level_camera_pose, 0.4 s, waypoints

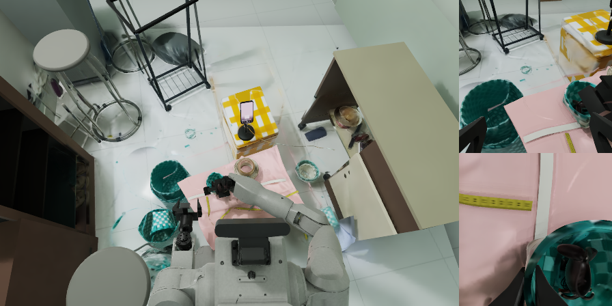R -79 1446 410, -35 93 1, -27 -12 96, 9. L -210 1268 312, -2 36 93, 100 3 1, 89. Camera 1511, -1 91 41, 100 1 0
R480862352465593501473488596009 L448817328498536593600503501089

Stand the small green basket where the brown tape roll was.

R480864352464593500472489595004 L448817328498536593600503501088
